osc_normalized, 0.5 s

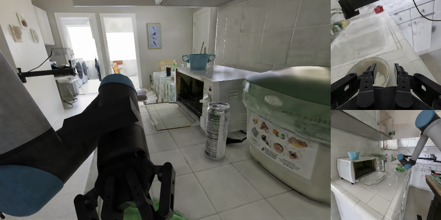R 415 -362 104, -18 -90 -40, -91 30 -28, 33. Camera 411 -460 305, 40 84 -37, 90 -44 -4

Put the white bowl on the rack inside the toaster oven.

[-0.005, -0.011, -0.003, 0.000, 0.000, 0.000, 0.23]
